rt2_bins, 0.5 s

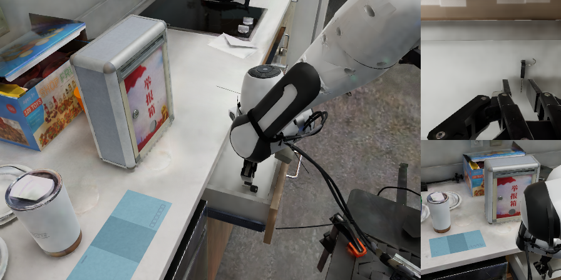R 575 -55 73, 0 0 -100, -29 96 0, 26. Camera 290 518 808, 43 -59 -68, -81 -59 0

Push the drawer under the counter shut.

0 117 120 206 124 125 128 206
